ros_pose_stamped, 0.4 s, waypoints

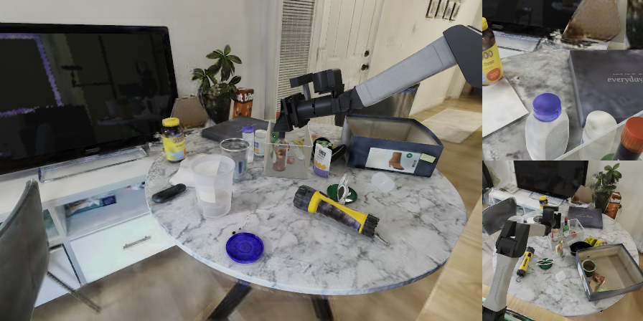R 663 18 160, 93 13 -33, 15 -99 3, 55. Camera 161 615 433, 68 -57 -46, -64 -76 0
pose: {position: {x: 0.6625, y: 0.0176, z: 0.1599}, orientation: {x: -0.812, y: -0.069, z: -0.578, w: 0.033}}
gripper: {position: 0.0546}

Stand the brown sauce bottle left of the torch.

pose: {position: {x: 0.6569, y: 0.0195, z: 0.1460}, orientation: {x: -0.827, y: -0.061, z: -0.558, w: 0.038}}
gripper: {position: 0.0561}
